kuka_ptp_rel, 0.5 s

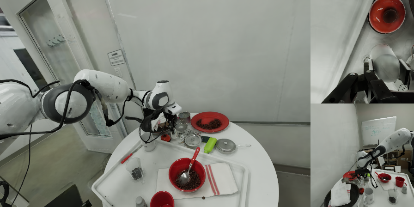R joints 9 65 -8 -62 10 127 58, 768 56 84, 1 0 -100, 84 54 1, 37. Camera 295 -426 597, 57 72 -39, 69 -68 -24

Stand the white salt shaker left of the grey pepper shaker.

PTP_REL {A1 0.03, A2 -0.14, A3 -0.05, A4 -0.24, A5 0.07, A6 0.08, A7 -0.04}
GRIP(0.1)
